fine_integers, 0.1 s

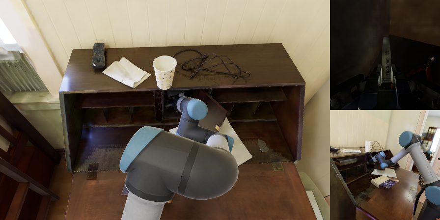R 826 -56 46, 70 30 -65, 39 -92 0, 17. Camera 149 -4 877, 59 -1 -80, -2 -100 0
82616,-5586,4627,-26554,-5424,-12342,1658

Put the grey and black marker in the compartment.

82706,-5571,3610,-26602,-5385,-12227,0
